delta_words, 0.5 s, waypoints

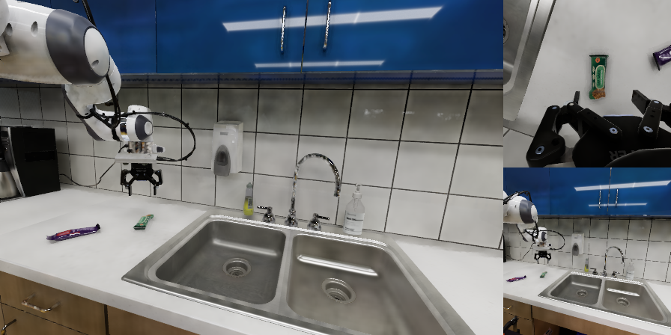R -424 272 798, 1 100 -1, -97 1 -23, 87. Camera 398, 1 16 99, 100 -6 0

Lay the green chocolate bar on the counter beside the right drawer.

R left 1 up 1 tipleft 1 open 1
